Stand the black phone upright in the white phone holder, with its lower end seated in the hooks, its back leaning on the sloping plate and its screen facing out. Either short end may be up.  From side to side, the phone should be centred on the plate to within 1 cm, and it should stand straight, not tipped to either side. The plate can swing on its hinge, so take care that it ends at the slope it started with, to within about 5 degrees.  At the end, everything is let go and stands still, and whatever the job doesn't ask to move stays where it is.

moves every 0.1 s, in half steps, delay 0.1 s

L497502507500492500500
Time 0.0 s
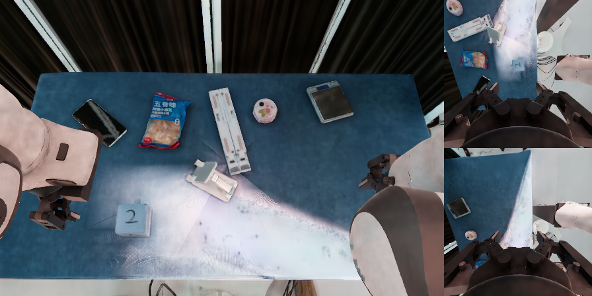C568 R565637274500600499493499400085e557552157 L442637284501600501491501400085e431552166

L494506515500486500500
L487514536500466500500
L480522557500448500500
L473532579498432500500
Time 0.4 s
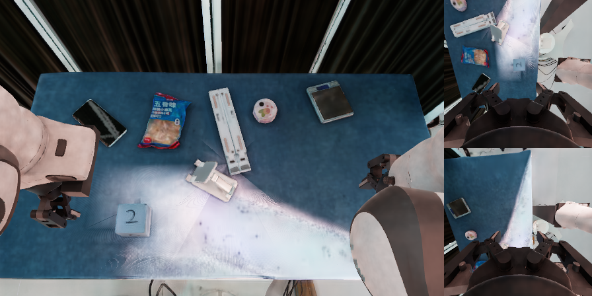C568 R565637274500600499493499400085e557552157 L441637286501600502500502400085e432551167

L473540591496420501500
L474546599496414499500
L477550604495412497500
L477554606495412497500
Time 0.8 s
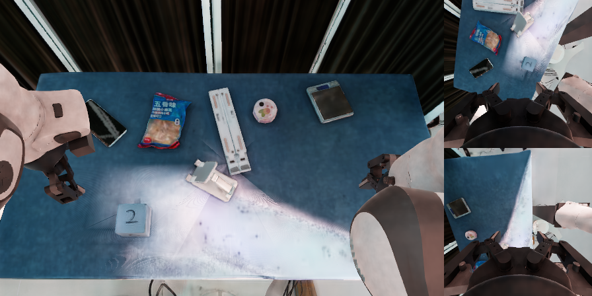C568 R565637274500600499493499400085e557552157 L435641296499600503538503408085e436547179

L477556606495412497500
L477560606495412497500
L477562606497410496500
L475566607497410496500
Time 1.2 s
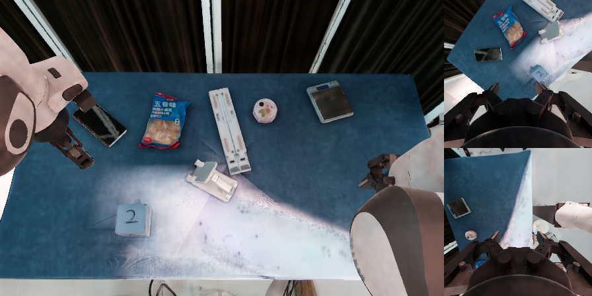C568 R565637274500600499493499400085e557552157 L431647310499600502575502434085e437544196

L475568605497410496500
L473574605497412496500
L473578603498412498500
L471586603498412500500
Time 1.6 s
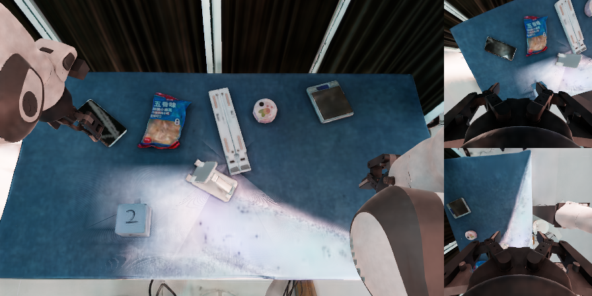C568 R565637274500600499493499400085e557552157 L427656322500600501596500474085e435545213

L470592601498412500500
L470600599498412500500
L468606598498412500500
L467616594498412500500
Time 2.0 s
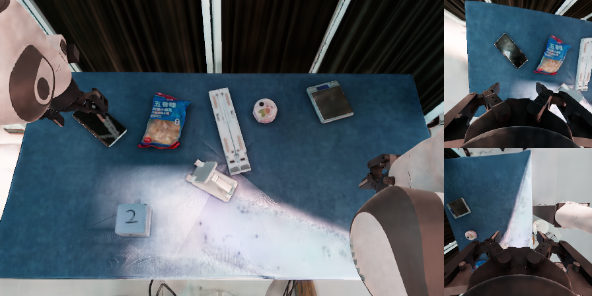C568 R565637274500600499493499400085e557552157 L423667335501600501598499519085e431549230

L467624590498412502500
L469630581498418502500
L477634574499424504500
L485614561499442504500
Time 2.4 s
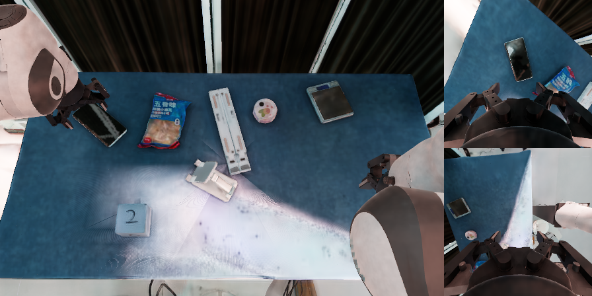C568 R565637274500600499493499400085e557552157 L419684345501600500581499559085e428557245

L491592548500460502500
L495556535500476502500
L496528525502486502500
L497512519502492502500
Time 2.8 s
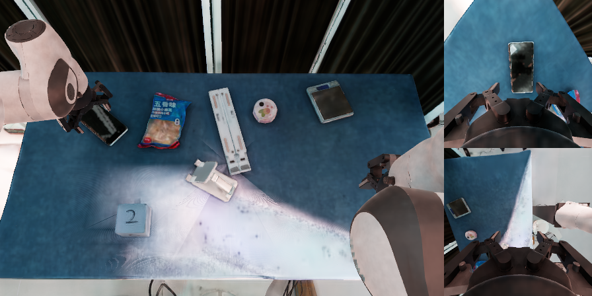C568 R565637274500600499493499400085e557552157 L417696350501600499567500574085e427565255

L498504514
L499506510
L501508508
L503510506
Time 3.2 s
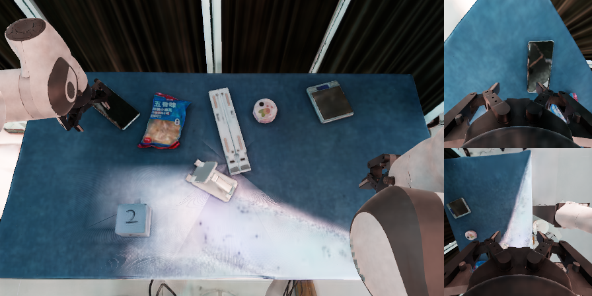C568 R565637274500600499493499400085e557552157 L417696351500600500566500575085e427565256

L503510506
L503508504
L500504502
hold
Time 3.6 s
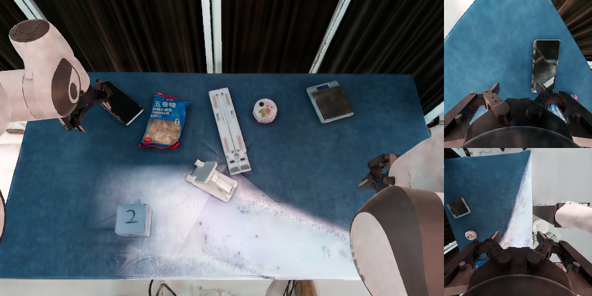C568 R565637274500600499493499400085e557552157 L417697352500600500565500576085e428566257

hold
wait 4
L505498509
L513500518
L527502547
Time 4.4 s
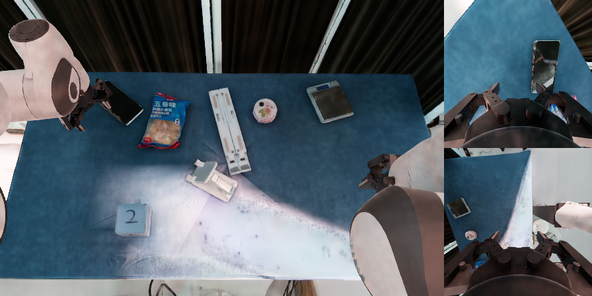C568 R565637274500600499493499400085e557552157 L417697353500600500565500576085e428567258

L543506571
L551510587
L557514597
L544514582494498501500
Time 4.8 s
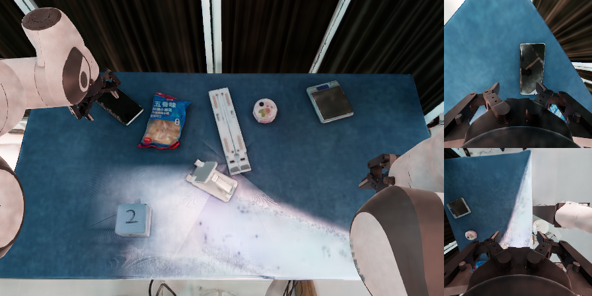C568 R565637274500600499493499400085e557552157 L423697362500600502566498575085e430570261

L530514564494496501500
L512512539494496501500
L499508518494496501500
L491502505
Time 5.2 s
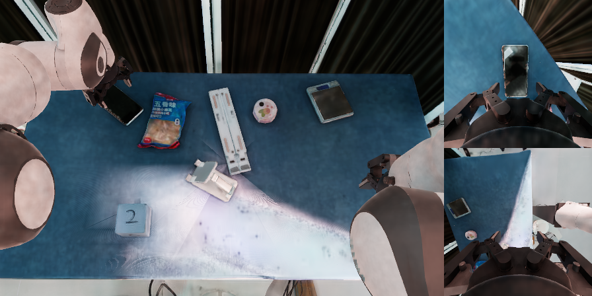C568 R565637274500600499493499400085e557552157 L429699371500600502566498575085e432577267

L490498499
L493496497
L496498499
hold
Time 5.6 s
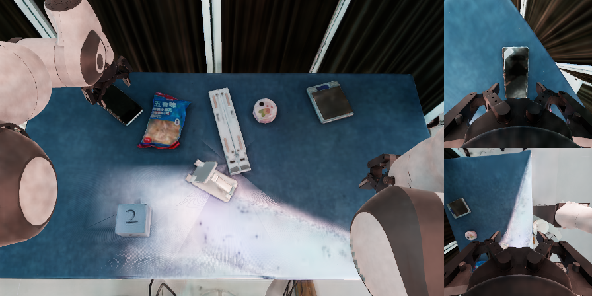C568 R565637274500600499493499400085e557552157 L428698372500600500565500576085e432578268

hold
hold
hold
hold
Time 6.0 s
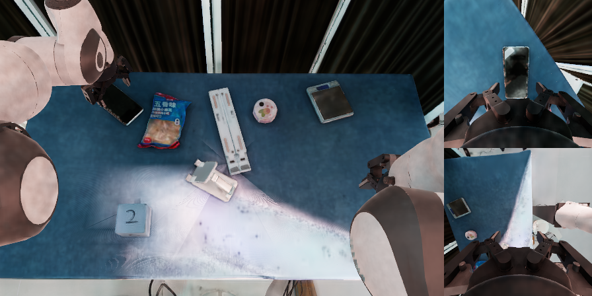C568 R565637274500600499493499400085e557552157 L428699372500600500564501576085e432578268

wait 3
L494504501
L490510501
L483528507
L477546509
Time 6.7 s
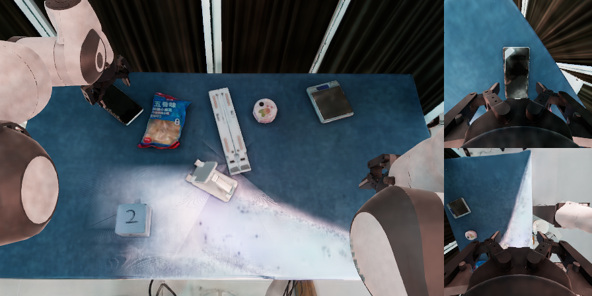C568 R565637274500600499493499400085e557552157 L427699372500600499564501577085e432579268

L479564511
L484574513
L492564513504504499500
L496550515506506499500
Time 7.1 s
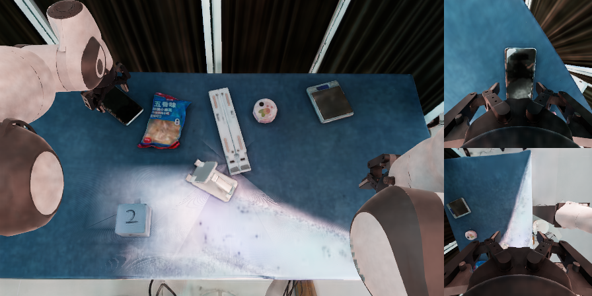C568 R565637274500600499493499400085e557552157 L425707371499600497563503577085e431583271

L498528516506506499500
L498510514506506499500
L498504512506506499500
L497500510506504499500
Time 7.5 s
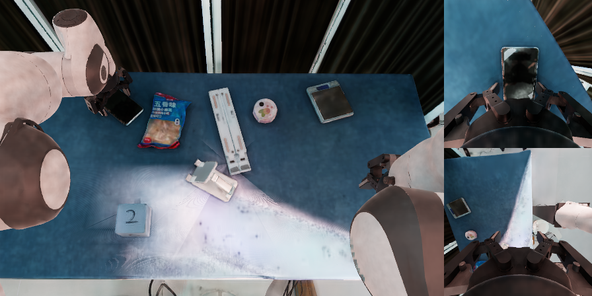C568 R565637274500600499493499400085e557552157 L425712372499600497563503577085e431586273

L499500510506504499500
L499502508506504499500
L499502506504504497500
hold
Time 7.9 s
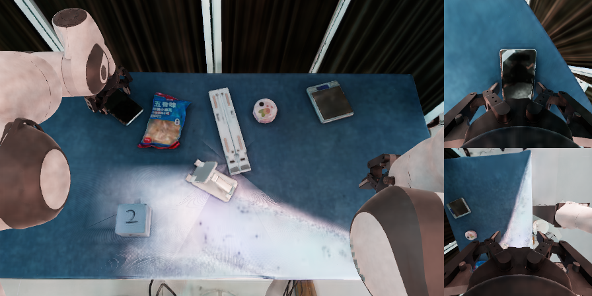C568 R565637274500600499493499400085e557552157 L424712373499600499564501577085e431586273

hold
hold
L504500499
L506500497
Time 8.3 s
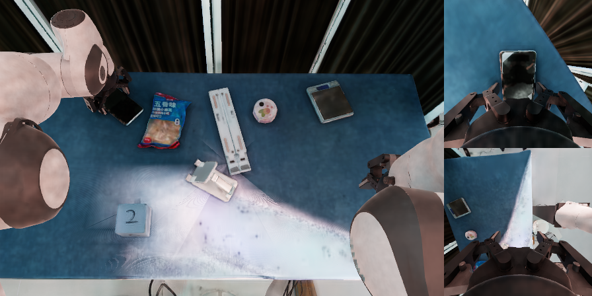C568 R565637274500600499493499400085e557552157 L424712373499600500565501576085e431587273

L504500497
L504500497
hold
hold
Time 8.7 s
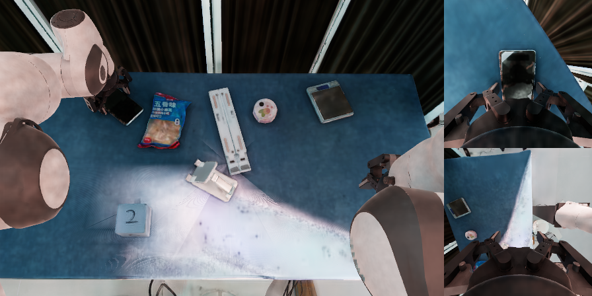C568 R565637274500600499493499400085e557552157 L424712373500600500565500576085e431587273

hold
hold
hold
L500500498500500500460
L500498498500500502460
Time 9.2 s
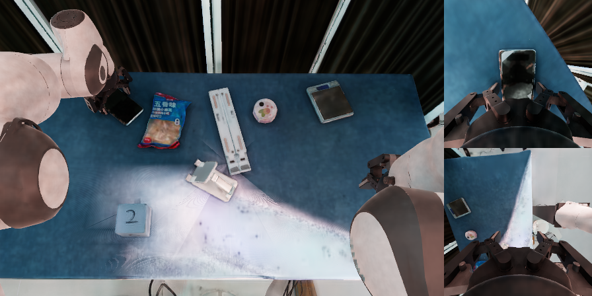C568 R565637274500600499493499400085e557552157 L424712373500600500565500576083e430587273

L500498500500500502460
L497500496500500502460
L497500496500500502460
L497500496500500502460
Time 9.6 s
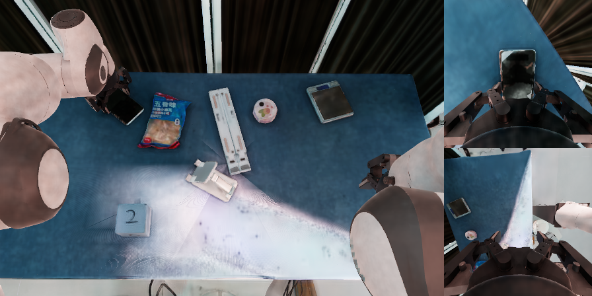C568 R565637274500600499493499400085e557552157 L425712373501600500565499576073e430587273

L497500496
L497500496
L497500496
L497500496
L499484494
L499468494
L514426482495498497490
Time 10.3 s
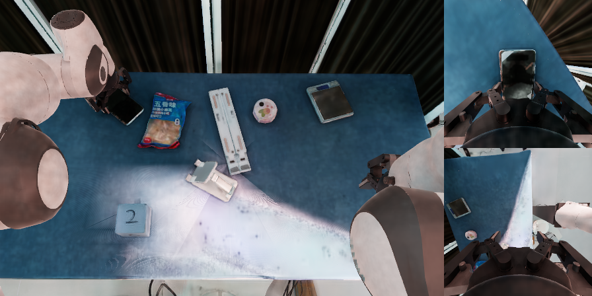C568 R565637274500600499493499400085e557552157 L425712373500600500565499576073e430586273

L528384474491498493490
L559352447483494482490
L588334424476492473490
L615344400470490464490
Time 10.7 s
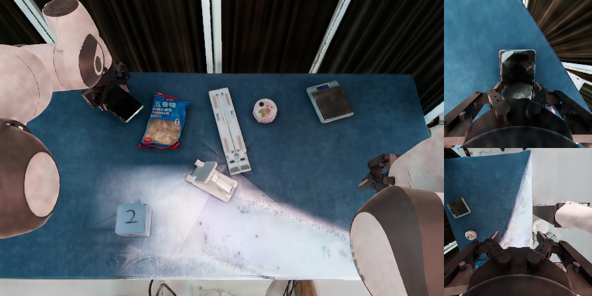C568 R565637274500600499493499400085e557552157 L428701370504600496564500577073e431580269

L627362384468490458490
L633388373465488455490
L633404371465488453490
L634420369464488451490
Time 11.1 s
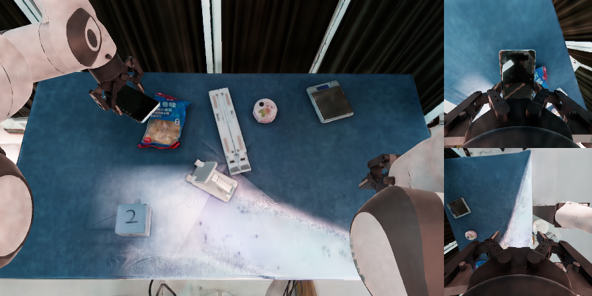C568 R565637274500600499493499400085e557552157 L446683355524595482559500580073e432568260

L636426369466488448490
L640436368468488448490
L641442370470488448490
L643456370472490449490
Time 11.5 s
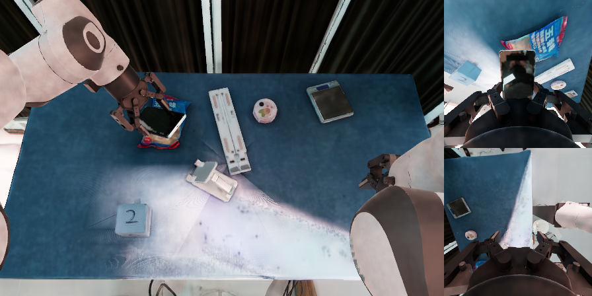C568 R565637274500600499493499400085e557552157 L467677336548582469553501585073e432563254

L643466370475492453490
L632486382480494458490
L624502393482494462490
L591512428490496473490
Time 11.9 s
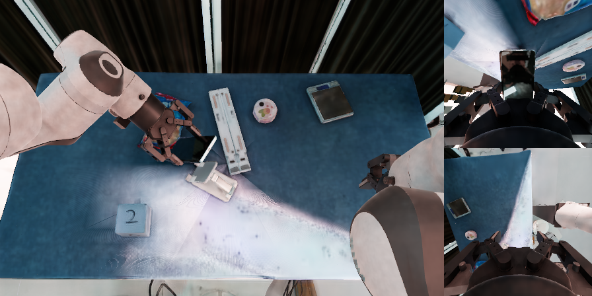C568 R565637274500600499493499400085e557552157 L488677317565565462549502587073e433560250

L561516459498496484490
L537504491503498490490
L525490508503500492490
L523482517505500491490
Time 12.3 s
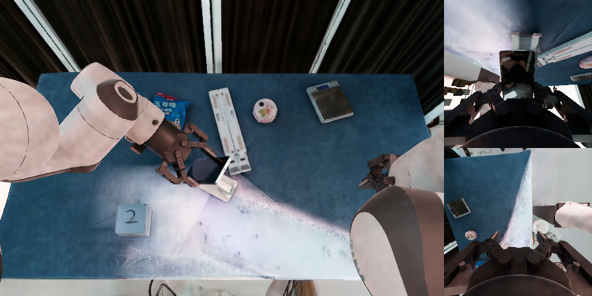C568 R565637274500600499493499400085e557552157 L495682308570560460547503588073e435560250

L521480519505500491490
L521480519503500492490
L521478517503500492490
L518480515503502493490
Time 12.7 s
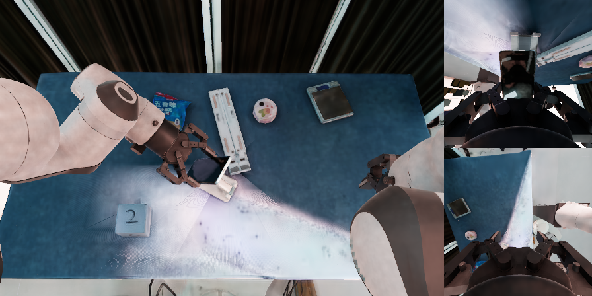C568 R565637274500600499493499400085e557552157 L495682308571559461547502588073e435560250

L514484514501502494490
L509488509
L505492503
hold
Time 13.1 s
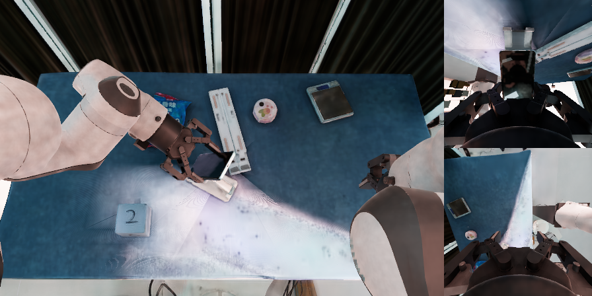C568 R565637274500600499493499400085e557552157 L498680310572559462547499588073e435560250

hold
L498502498
L496504501
L496502501
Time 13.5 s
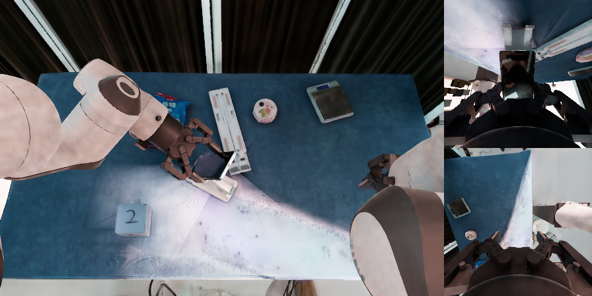C568 R565637274500600499493499400085e557552157 L498680310572558461548500588073e435560250

L496502501
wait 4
L500504498
L502510498
L504528499500504502490
L506544499
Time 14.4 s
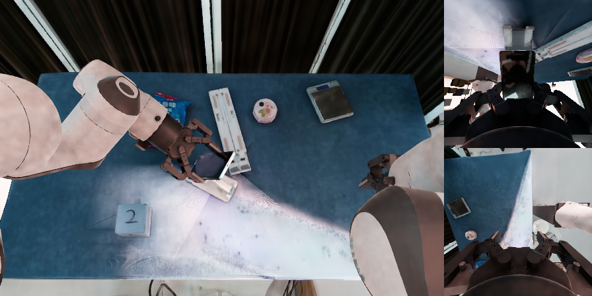C568 R565637274500600499493499400085e557552157 L498680310572557461548500588073e434561251

L502554502500506502490
L499560506
L494556511503504504490
L488550514505502505490
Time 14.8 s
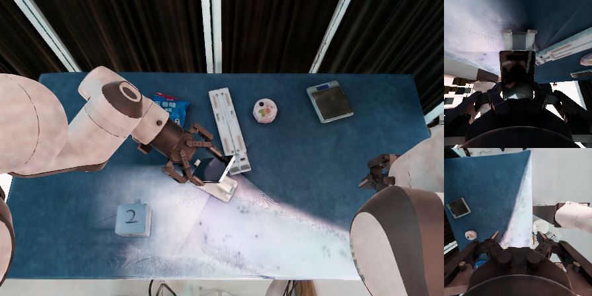C568 R565637274500600499493499400085e557552157 L498685309573555459549500587073e434563254

L486542514505502507490
L488534512503504508490
L491526507503504508490
L495520505503504508490
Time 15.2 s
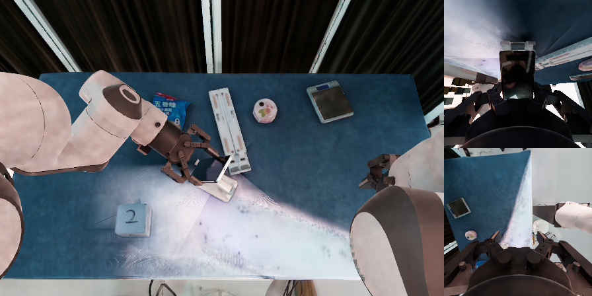C568 R565637274500600499493499400085e557552157 L497690311573554460548500588073e433566258

L496516501503504508490
L496516499503504508490
L496514499503504508490
L496514499503504508490
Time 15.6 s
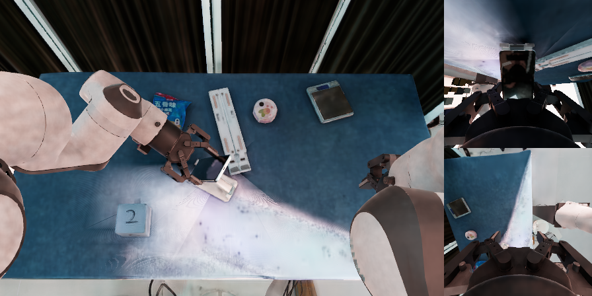C568 R565637274500600499493499400085e557552157 L496690311573555460548500588073e433567258

L498514500503504508490
L500510500503502506490
L500506500
hold
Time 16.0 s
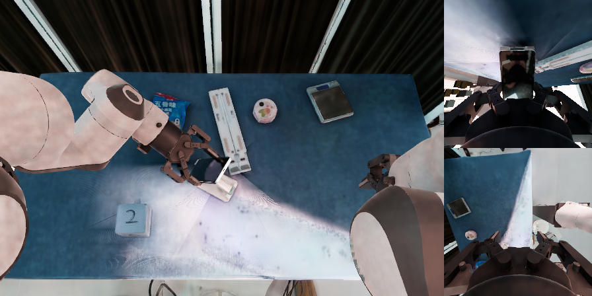C568 R565637274500600499493499400085e557552157 L496692311571557459550500587073e434567258

hold
L500500498498500500514
L500500498498500500512
L500500498498500500512
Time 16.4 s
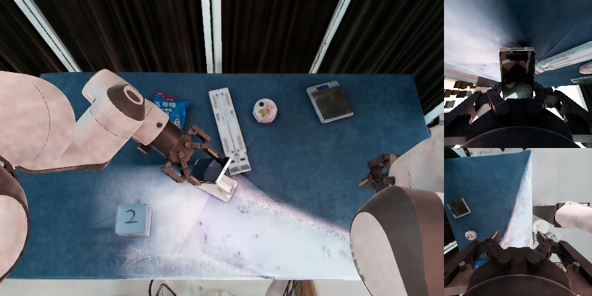C568 R565637274500600499493499400085e557552157 L496692311571558459550499587076e434567258

L500498500498498500506
hold
hold
hold
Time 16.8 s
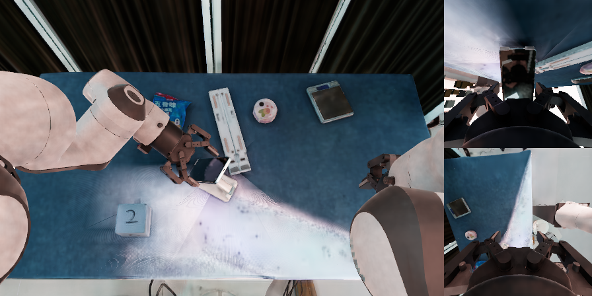C568 R565637274500600499493499400085e557552157 L496692311571558459550500587085e434567258

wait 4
L492492503
L487486506
L470466517
L455446525
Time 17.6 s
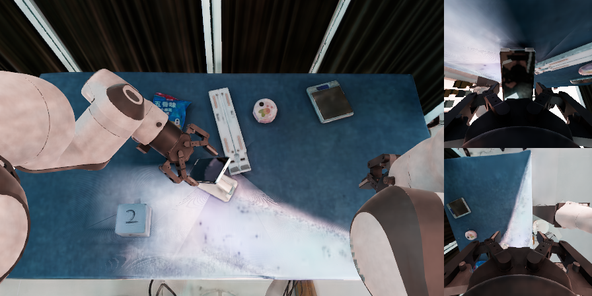C568 R565637274500600499493499400085e557552157 L495692312571558460549500587085e434567258

L444426528
L439414527
L452424517
L467438509
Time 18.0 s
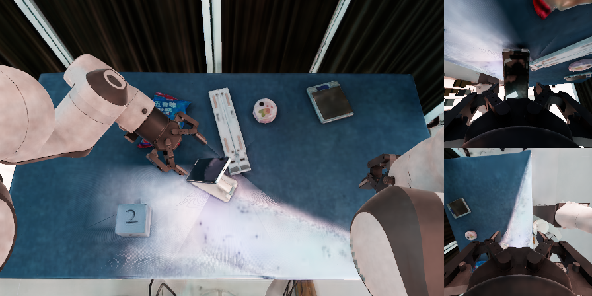C568 R565637274500600499493499400085e557552157 L488684317572557460549500587085e432565256

L484462498
L493480493
L497490490
L497492490
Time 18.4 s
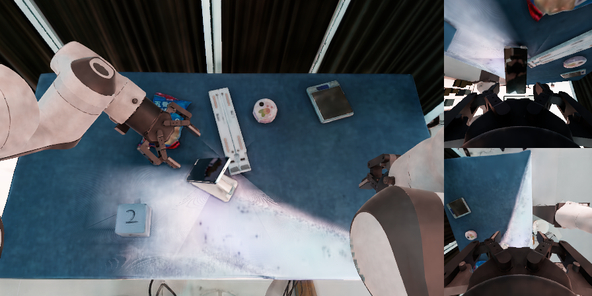C568 R565637274500600499493499400085e557552157 L485678319572557460548500587085e431563254

L497492490
L497492490
L497492492
L497492494
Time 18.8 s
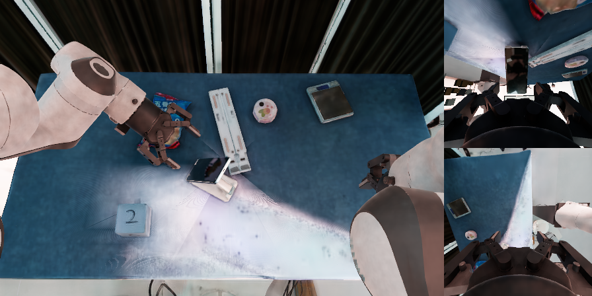C568 R565637274500600499493499400085e557552157 L485678318571557460549500587085e431563254

L497494496
L497496496
L499498496
L499500496
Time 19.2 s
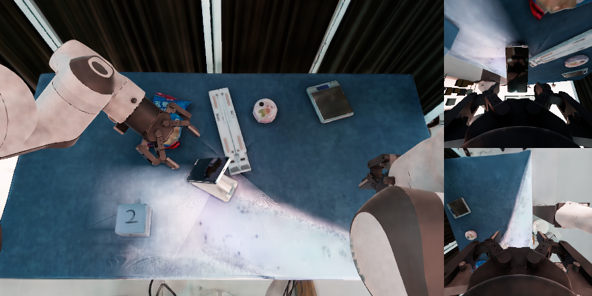C568 R565637274500600499493499400085e557552157 L485677318571557459550500587085e431563254

L501502496
L501502496
hold
hold
hold
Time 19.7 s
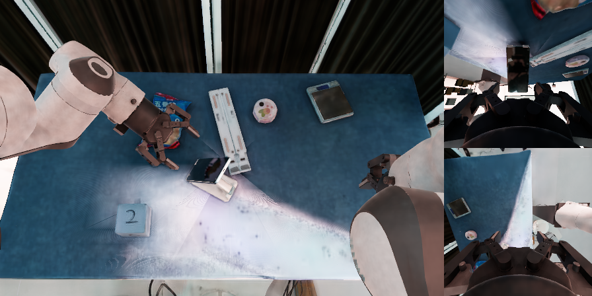C568 R565637274500600499493499400085e557552157 L485677318571557459550501587085e431563253

hold
hold
hold
hold
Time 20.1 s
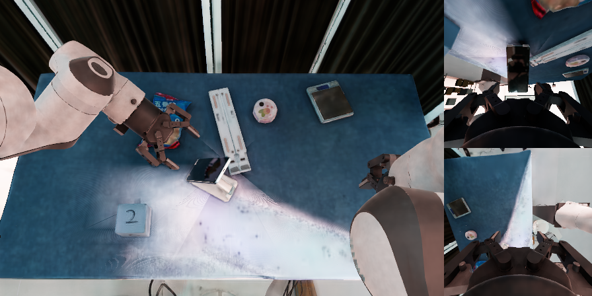C568 R565637274500600499493499400085e557552157 L485677317571557459550501587085e431562253

hold
hold
hold
hold
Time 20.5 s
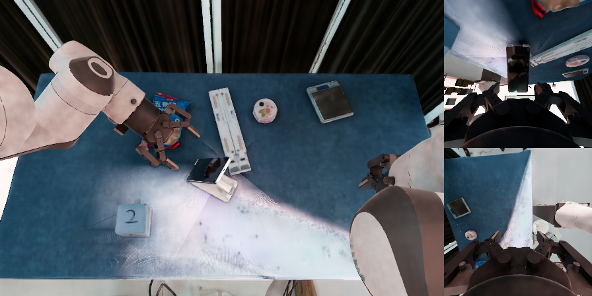C568 R565637274500600499493499400085e557552157 L485677317571557459550501587085e431562253

hold
hold
hold
hold
